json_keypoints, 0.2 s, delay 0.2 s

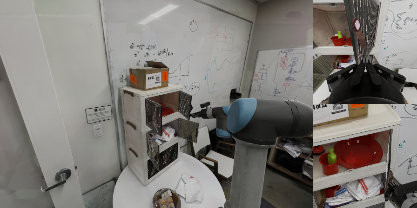R 664 -179 616, 91 20 -37, 22 -98 0, 1. Camera -17 497 1009, 84 -45 -31, -47 -88 -1
{"arm": {"points": [555.5, -203.0, 660.9, 662.0, -168.7, 616.2, 666.6, -189.3, 616.2]}}

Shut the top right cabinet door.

{"arm": {"points": [573.0, -168.5, 657.2, 679.4, -134.5, 612.2, 683.7, -154.0, 612.2]}}
